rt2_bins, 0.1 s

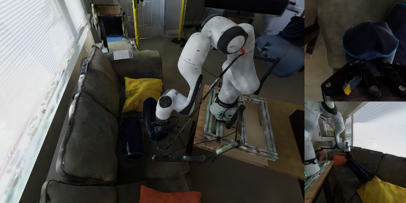R 371 261 475, 9 -15 -98, 86 51 0, 25. Camera 225 790 1360, 24 -62 -75, -93 -36 0

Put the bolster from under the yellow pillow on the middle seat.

0 124 134 119 132 130 128 255
